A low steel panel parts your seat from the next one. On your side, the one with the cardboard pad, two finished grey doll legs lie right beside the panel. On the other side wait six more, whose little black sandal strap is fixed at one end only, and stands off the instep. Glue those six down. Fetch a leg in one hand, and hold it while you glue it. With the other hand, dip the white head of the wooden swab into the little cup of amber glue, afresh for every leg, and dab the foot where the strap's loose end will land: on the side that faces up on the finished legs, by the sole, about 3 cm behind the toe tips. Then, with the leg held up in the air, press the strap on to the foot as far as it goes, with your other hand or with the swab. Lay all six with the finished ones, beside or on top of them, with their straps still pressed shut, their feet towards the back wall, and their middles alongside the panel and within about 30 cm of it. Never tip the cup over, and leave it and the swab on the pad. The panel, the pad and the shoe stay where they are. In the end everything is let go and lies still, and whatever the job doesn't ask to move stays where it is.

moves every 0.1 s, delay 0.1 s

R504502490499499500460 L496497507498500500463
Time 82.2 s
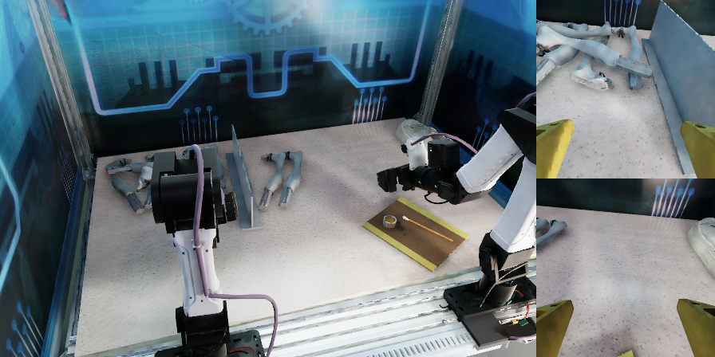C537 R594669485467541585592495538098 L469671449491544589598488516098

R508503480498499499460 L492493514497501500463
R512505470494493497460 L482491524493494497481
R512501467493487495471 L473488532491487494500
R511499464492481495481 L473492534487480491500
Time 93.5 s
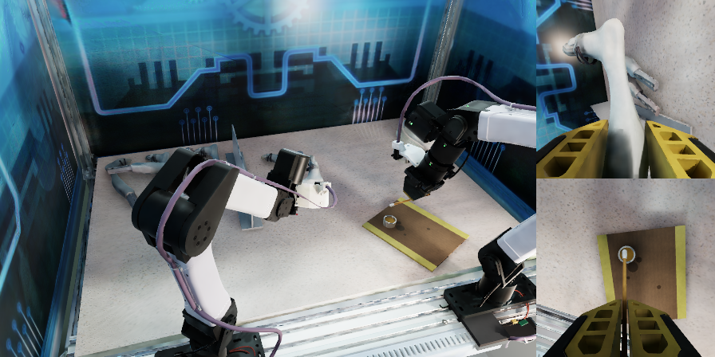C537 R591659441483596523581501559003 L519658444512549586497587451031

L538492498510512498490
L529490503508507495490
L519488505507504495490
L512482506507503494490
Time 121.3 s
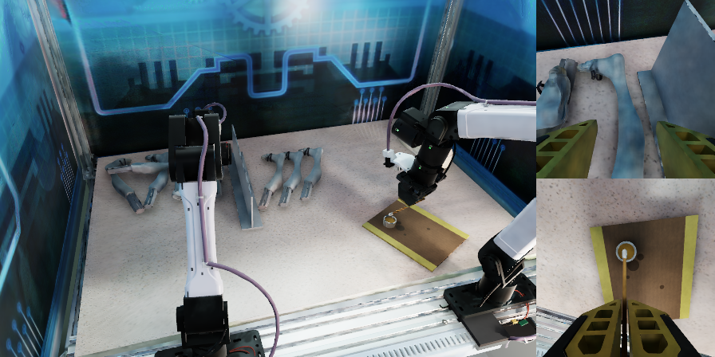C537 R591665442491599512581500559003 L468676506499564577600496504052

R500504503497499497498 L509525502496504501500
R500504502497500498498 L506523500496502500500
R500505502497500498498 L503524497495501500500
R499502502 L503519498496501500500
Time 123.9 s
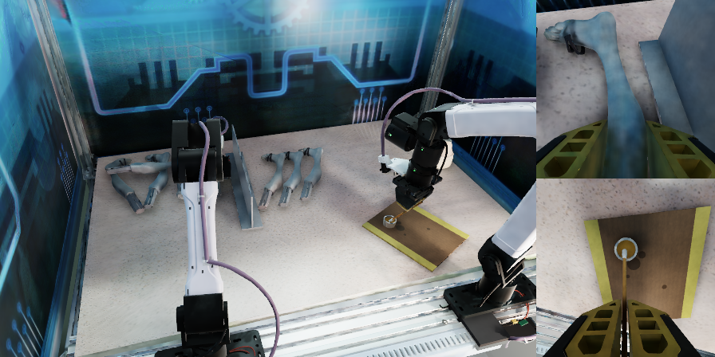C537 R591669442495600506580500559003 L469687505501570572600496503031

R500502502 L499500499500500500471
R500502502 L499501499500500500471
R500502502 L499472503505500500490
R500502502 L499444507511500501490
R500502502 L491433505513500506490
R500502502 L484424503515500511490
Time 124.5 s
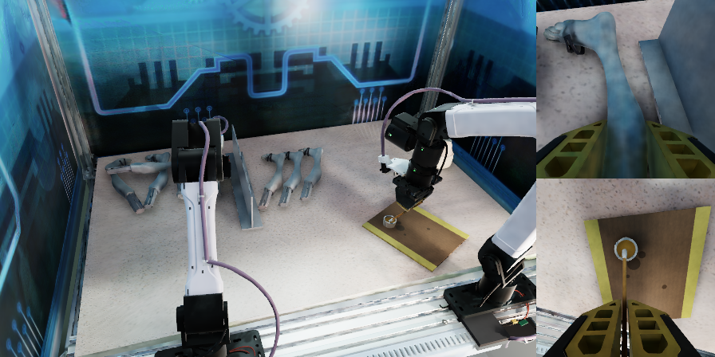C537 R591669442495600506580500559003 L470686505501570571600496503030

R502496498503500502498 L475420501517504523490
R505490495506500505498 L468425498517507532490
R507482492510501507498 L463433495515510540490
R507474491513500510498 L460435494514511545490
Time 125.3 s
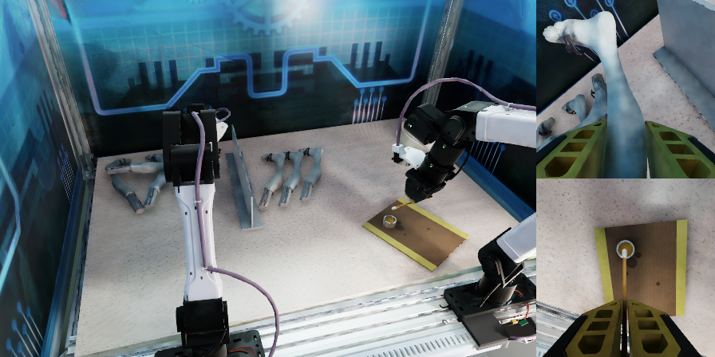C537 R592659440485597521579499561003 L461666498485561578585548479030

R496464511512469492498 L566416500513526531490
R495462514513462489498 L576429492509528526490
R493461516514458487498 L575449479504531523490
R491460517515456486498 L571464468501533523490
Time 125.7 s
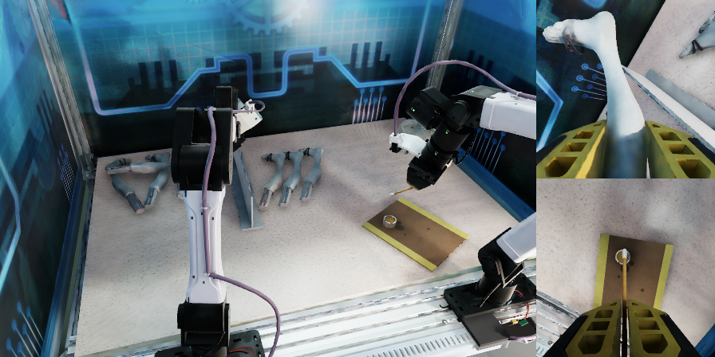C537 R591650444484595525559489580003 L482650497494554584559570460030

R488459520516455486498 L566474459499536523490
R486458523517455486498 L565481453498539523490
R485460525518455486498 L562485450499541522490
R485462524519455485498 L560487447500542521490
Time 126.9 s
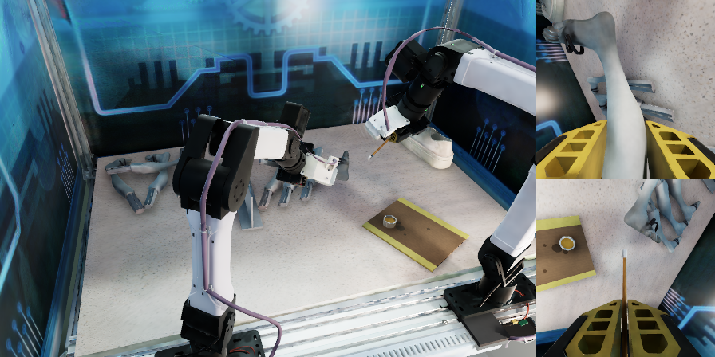C537 R577631463482591536442460571003 L530657460533572561472569433030

R488499512505494501498 L505488511509499497490
R490494509505497503498 L503489511508499497490
R493491506505498503498 L503490510508499498490
R494491505505499503498 L503490510507499498490
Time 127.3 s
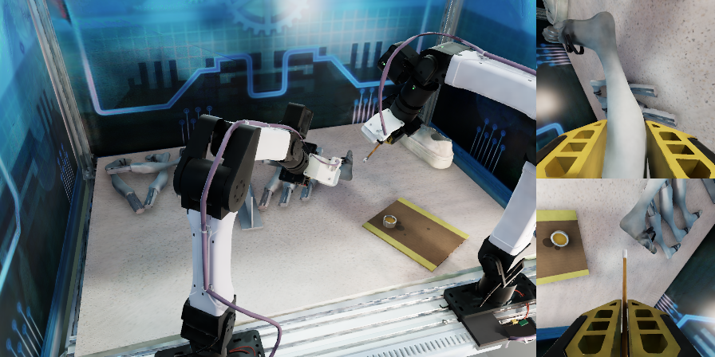C537 R575633465482592536436461567003 L531656460534571562472570435030

R495491504505499503498 L502491509506499498490
R495491504505499503498 L502491507505499498490
R496492503504499502498 L502494505504500499490
R497493501503499502498 L501496503
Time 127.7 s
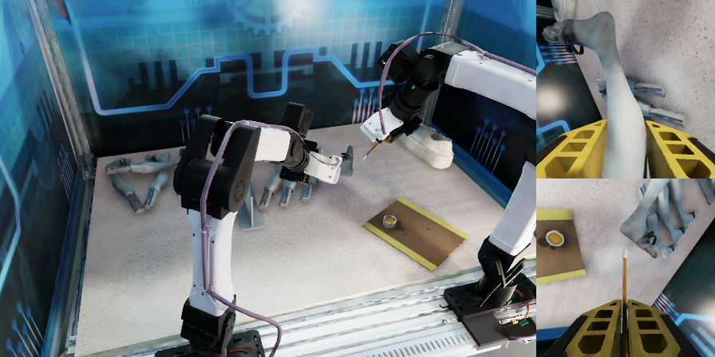C537 R574633466481591538437459566003 L531655462535568565473574438030

R498494500 L501498501
R499495499
R500495499
R501496499
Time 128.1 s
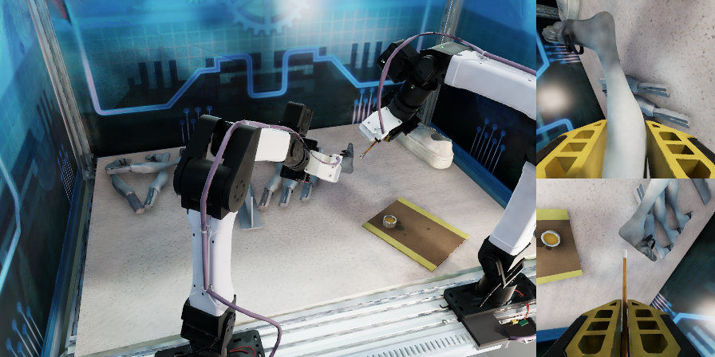C537 R574632467480590539436458565003 L531654463535566566473575439030

R501496499
R501496499
R501497499
hold
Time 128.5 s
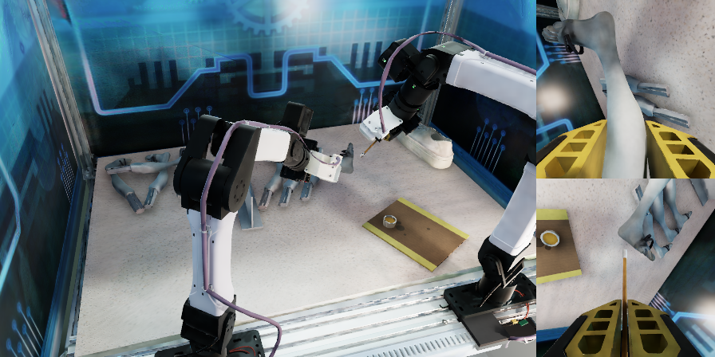C537 R574632467479589539437457564003 L532654463535566566473575439030

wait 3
R497502501
R494503502
R491505504
R489507507
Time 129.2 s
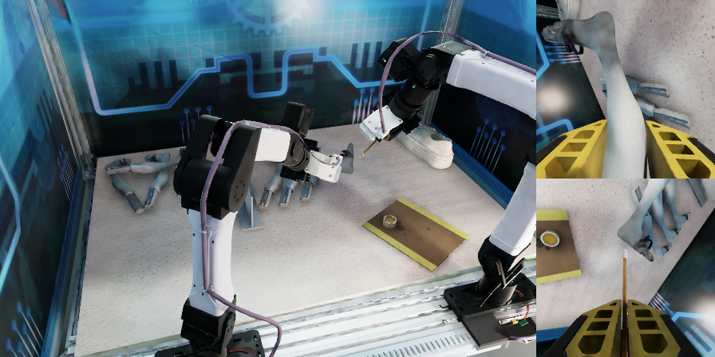C537 R573631466478589539436457564003 L532654463535566566473575439030

R490508510
R491509512
R492510512
R493510512
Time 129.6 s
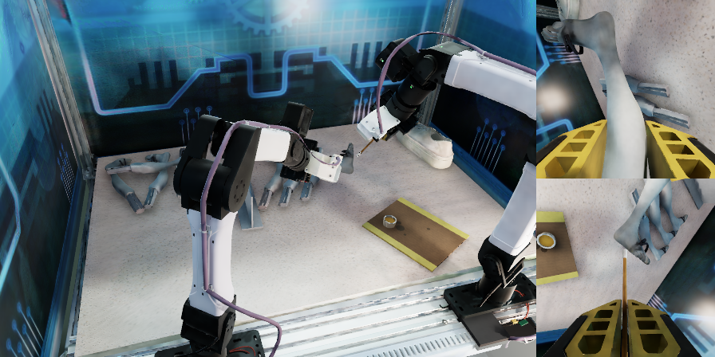C537 R571631467478589540436456563003 L532654463535566566473575439030

R493510513
R493510513
R494510512
R496509510
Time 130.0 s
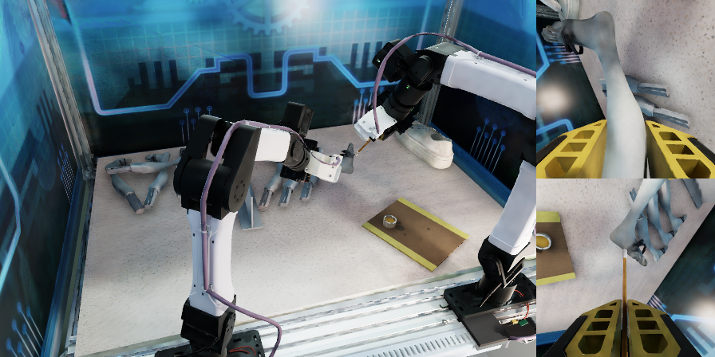C537 R570632468477589540436456563003 L532654463535566566473575439030

R497508509
R497507508
R497508508
R497508508
R497508506
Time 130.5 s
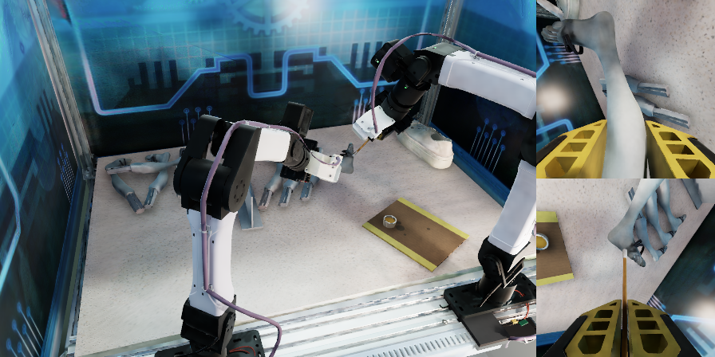C537 R569633469478589540436456563003 L532654463535566566473575439030

R498504503
hold
hold
hold
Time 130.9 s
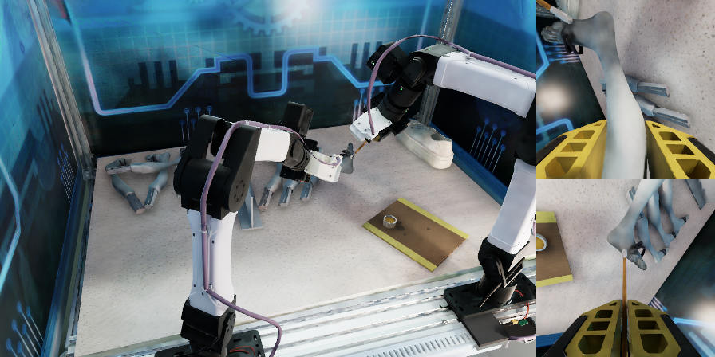C537 R569634470478589539436457563003 L531654463535566566473575439030

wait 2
R507499493499500499498
R514497485498499499498
R515493478
R516490471497500498498
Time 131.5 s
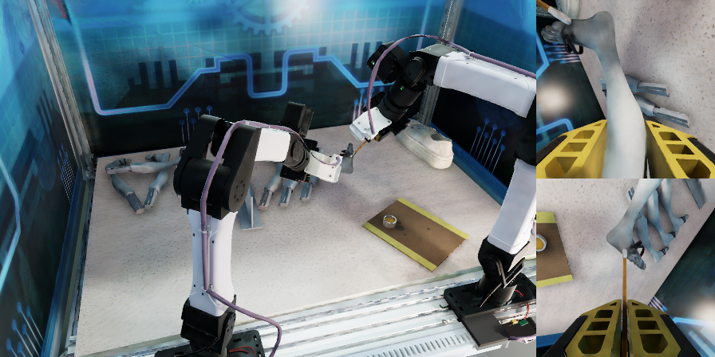C537 R569634470478589539436456563003 L531654463535566566473575439030

R504488476497500498498
R491488484497501497498
R476491494498500497498
R469499503497501497498
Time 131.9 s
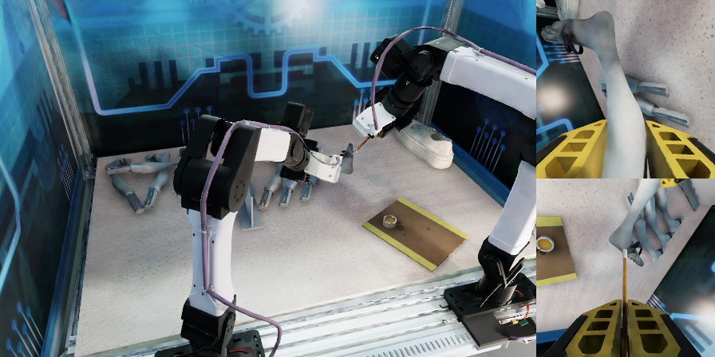C537 R567628467477588540437455563003 L531654463535567566473575439030

R473512512497501497498
R477515519498501498498
R488518520
R493518520
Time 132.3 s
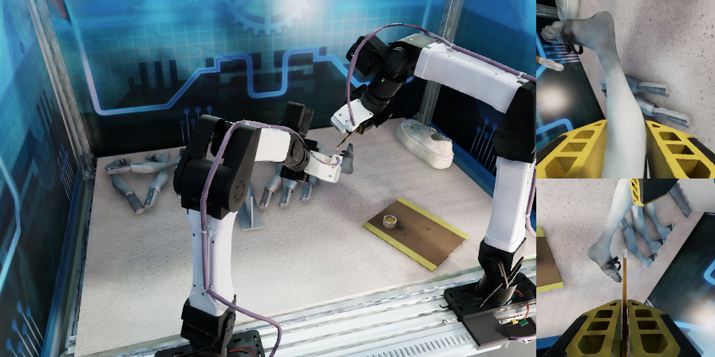C537 R557630472478589539436456563003 L531654463535567566473575439030

R500517513
R505516508
R506516502
R504512498498497498498
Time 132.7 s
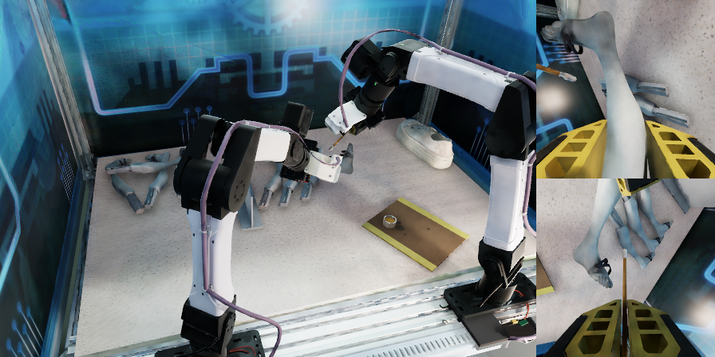C537 R556634476478589541438455564003 L531654463535567566473575439030

R502506497499497499498
R503505497499497499498
R503505497499497498498
R503505496499497498498
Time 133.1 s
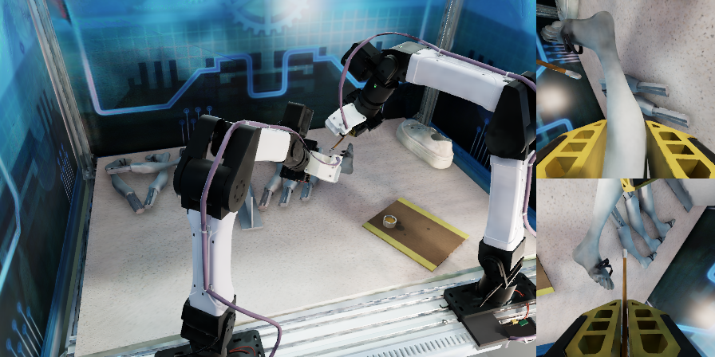C537 R556635477478589541438455564003 L531654463535567566473575439030

R504505496
R503503497
R502499498
R500496499
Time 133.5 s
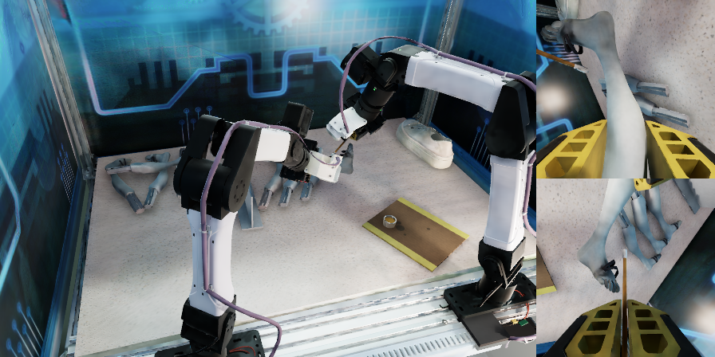C537 R557637476480590539435458564003 L531654463535567566473575439030

R500496499
R500496498
R500496498
R500496498
R500497499
R500498499
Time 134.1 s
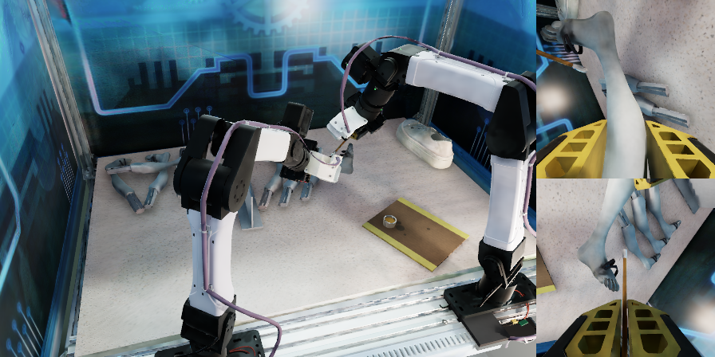C537 R557637476479589540435457563003 L531654463535567566473575439030

hold
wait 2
R502501498
R505502497
R508502497
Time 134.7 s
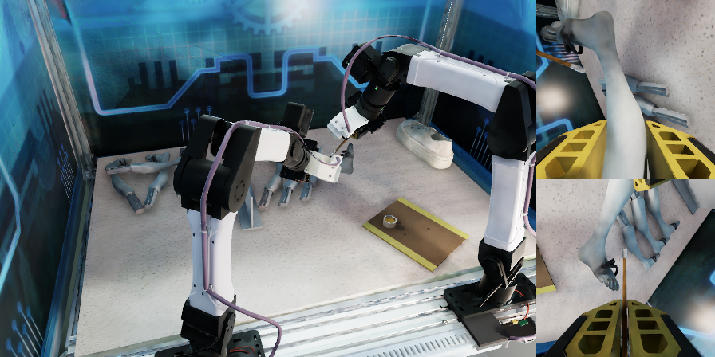C537 R558636475479589539435457563003 L531654463535567566473575439030

R509502498
R509501498
R509501497
R511501497
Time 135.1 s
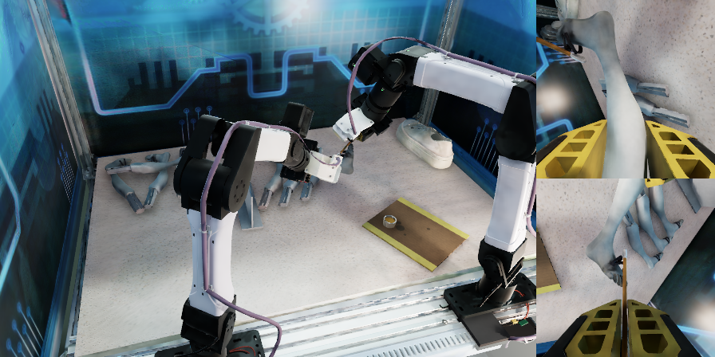C537 R560637474478589539436457563003 L532654463535567566473575439030

R513502497
R513502498
R512501497
R512500496
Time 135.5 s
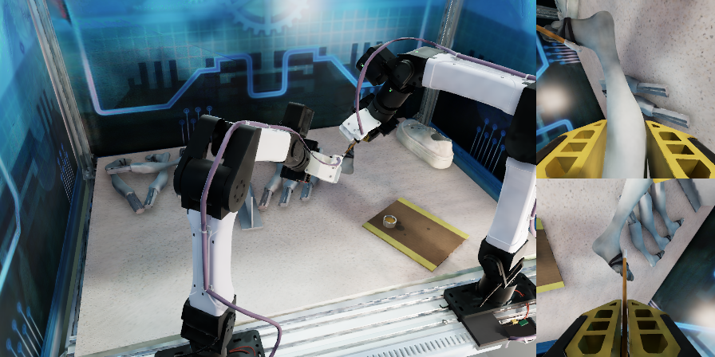C537 R563636473477589540436455563003 L532654463535567566473575439030

R514499493
R517498491499500496498
R518497489498501496498
R517495487498501496498
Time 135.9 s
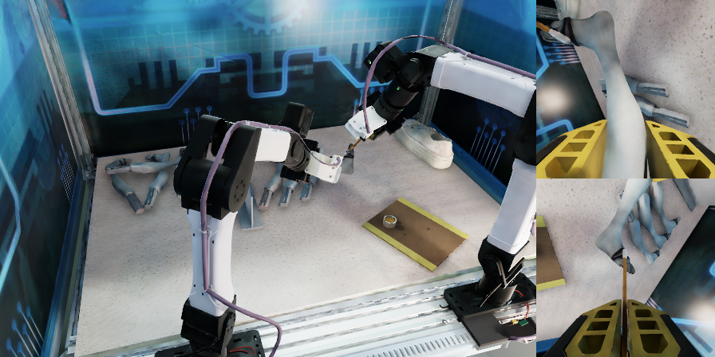C537 R566633471475588541437453562003 L532654463535567566473575439030

R516492485498500496498
R512496488498500496498
R509501492497500496498
R506504495497500496498
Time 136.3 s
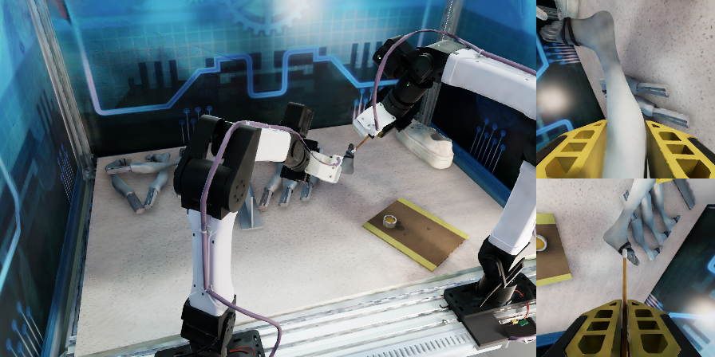C537 R569630468475588541437453562003 L532654463535567566473575439030

R505505497498501496498
R504504498498501497498
R503504498498501497498
R503504499499500497498
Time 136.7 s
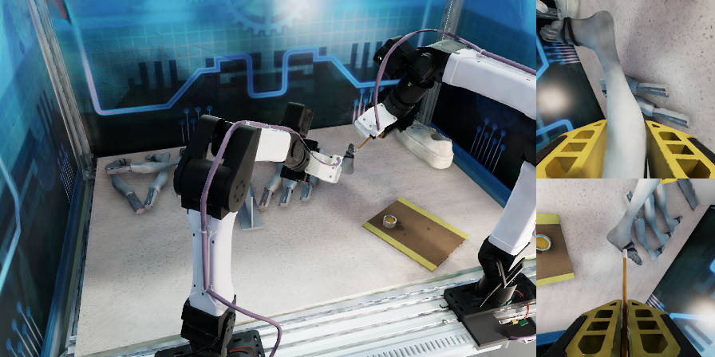C537 R570630467476588540437454562003 L532654463535567566473575439030

R502503500
R501502501
hold
R500501502
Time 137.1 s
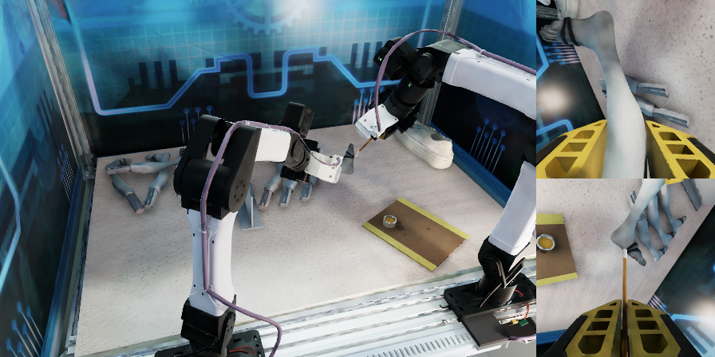C537 R571631467477589539436456563003 L532654463535567566473575439030

R500501502
R500501502
R500501502
hold
hold
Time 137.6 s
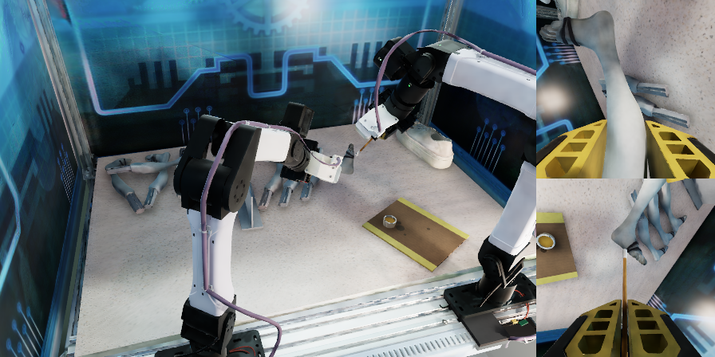C537 R571631467478589540436456563003 L532654463535567566473575439030

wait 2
R505493495 L503502509500498497490
R511484490 L506505518500496495490
R515487485497509504498 L511509521497491490490
R517490482495517508498 L516510524495487486490
R519494479493526512498 L520508525493482480490
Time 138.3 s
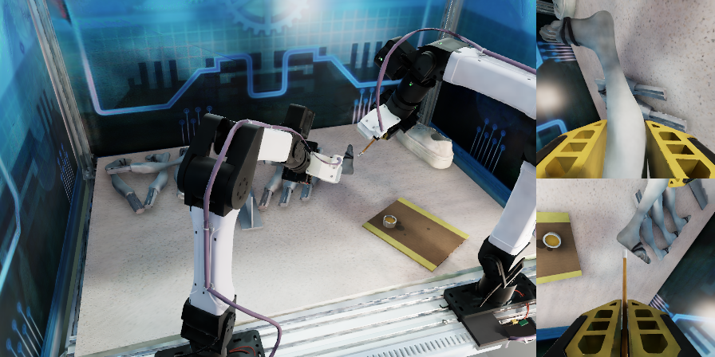C537 R572630465479590538437458565003 L532657464534568565478573435030

R520498477491532515498 L522504527493478476490
R520505476489536517498 L527505529492475471490
R519510476488539518498 L531508529490473469490
R517514475488541519498 L535510530489472467490
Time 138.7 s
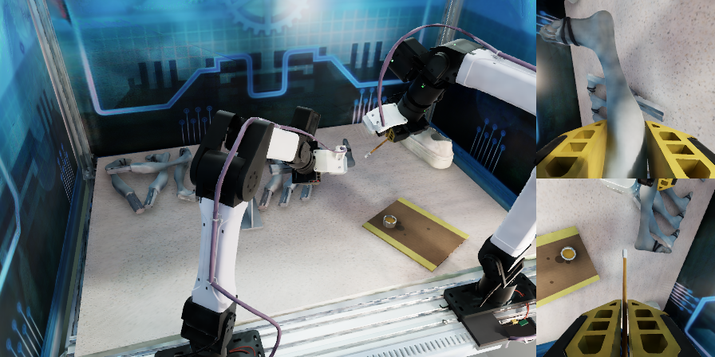C537 R578630461481591538462458582003 L537662469534569564507566425030

R515516475488542520498 L538511531489472466490
R515521474488543520498 L540511531489471465490
R514524474488543520498 L540512530489471465490
R512526476488543520498 L537512528488471465490
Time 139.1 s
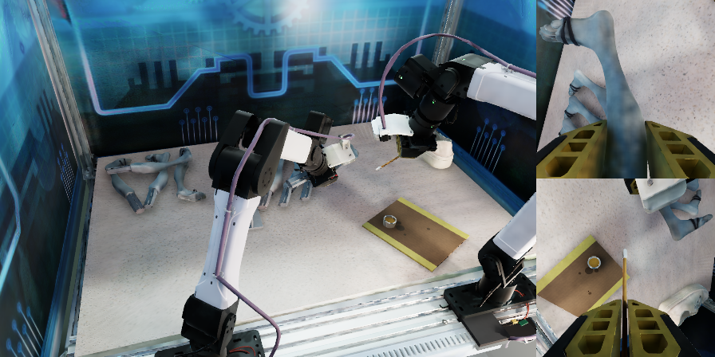C537 R584638453484593533501466594003 L547667476535568564545548425030

R509526478488543521498 L534513526488471465490
R506526481489544521498 L530513523488471465490
R503526483490544521498 L528514521489471466490
R500523487492541520498 L525515518489473469490
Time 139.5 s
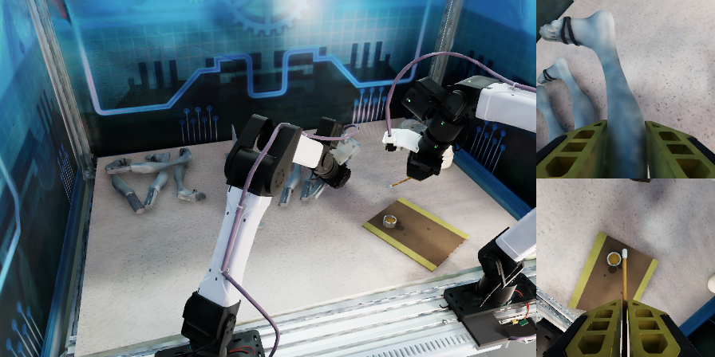C537 R590648445487595528541480589003 L555673481537567564576519437030

R499521490493539519498 L523516516490475472490
R498519492494534517498 L519521513492481480490
R498519492494531515498 L514527510494487487490
R497518494493521509498 L509526506497492493490
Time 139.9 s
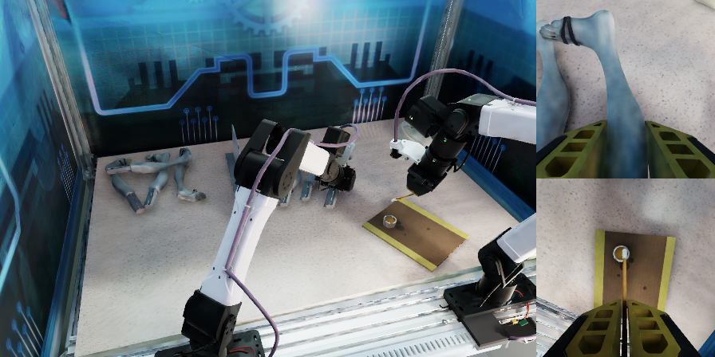C537 R593656442487596525571492570003 L560680482536568564590493456030

R496517495491512504498 L506522504498496496490
R495511498493507503498 L506512505501498497490
R495509498495504503498 L506507505503499498490
R495502498498503504498 L506508505
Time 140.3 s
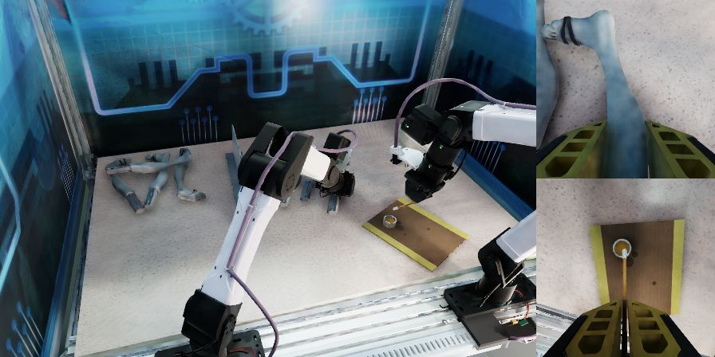C537 R593661441489597520579496562003 L560684482535570562592488461030

R495500498499503505498 L506508504
R495500498499503505498 L506509504
R495500498499503505498 L505509503
R496500499500502504498 L504509502
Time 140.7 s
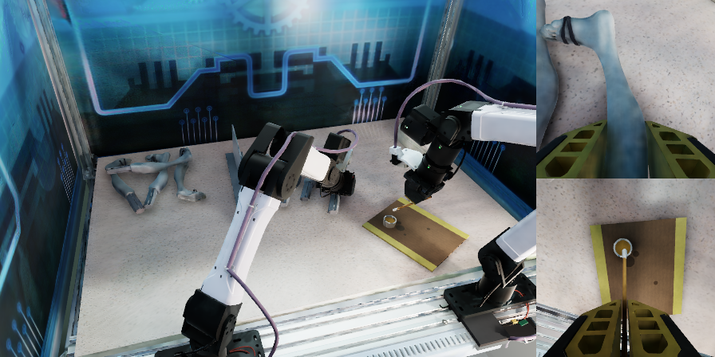C537 R593661440489597519580497561003 L561684483536569563592488462030

R497500499 L503506502
L501502502
hold
hold
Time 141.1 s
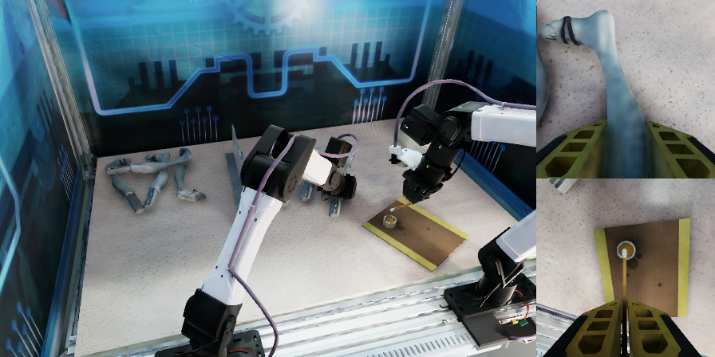C537 R592661440486597519581500559003 L561686483536568564592488461030

hold
hold
hold
hold
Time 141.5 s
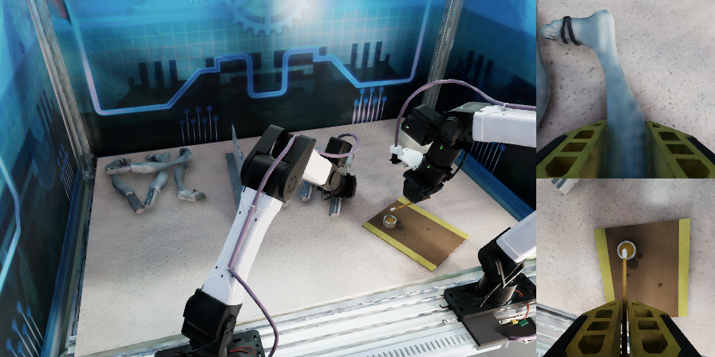C537 R592661440486597519581500559003 L562686483536568564592488461030

L500500500499500500514
L500500500499500500512
L500500500499500500511
hold
hold
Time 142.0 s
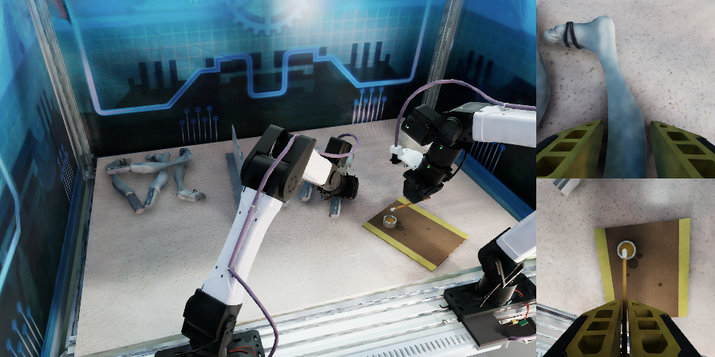C537 R592661440486597519581500559003 L562686483536568564592488461041

hold
L500473503504500498500
L501447506508500495500
L499431508510499494500
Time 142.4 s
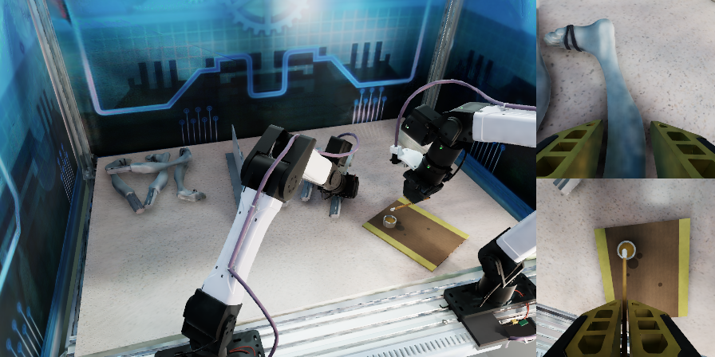C537 R592661440486597519581500559003 L562686484536567565591488461041

L497415510513499492500
L481417510509504499500
L464429511504508506500
L440445513498511514500
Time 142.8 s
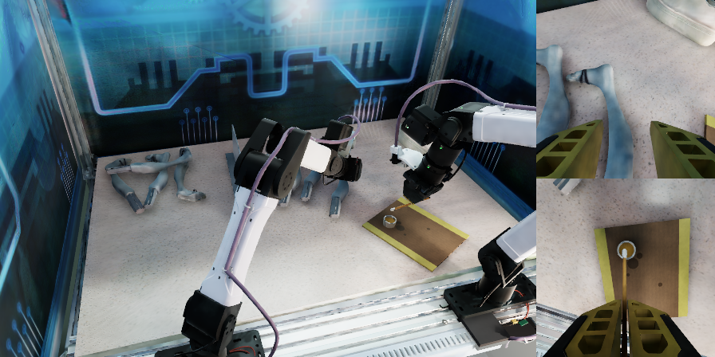C537 R592661440486597519581500559003 L561668487539560570591488460041

L425458511495514520500
L420468503493517521500
L423472495492519521500
L427477490492520519500
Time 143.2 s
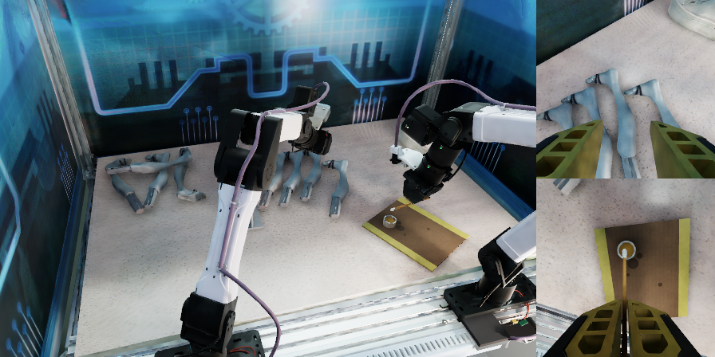C537 R592661440486597519581500559003 L538656497533566568589503454041

L429480489492520517500
L429489489493520515500
L429501490492519514500
L428509490493518513500
